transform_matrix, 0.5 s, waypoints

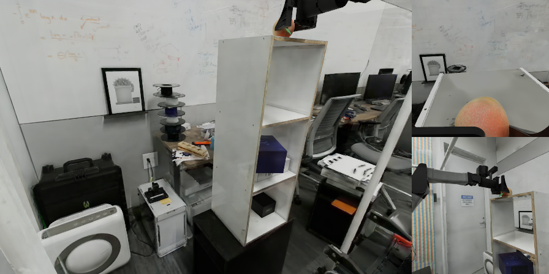R 630 -89 330, 99 -14 -9, -14 -99 0, 68. Camera 88 553 239, 79 -48 -38, -51 -86 3
matrix: 0.090 -0.138 0.986 0.630 -0.012 -0.990 -0.137 -0.089 0.996 0.000 -0.091 0.330; gripper: 0.068

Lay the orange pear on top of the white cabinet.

matrix: 0.087 -0.136 0.987 0.627 -0.010 -0.991 -0.136 -0.089 0.996 0.002 -0.087 0.333; gripper: 0.074
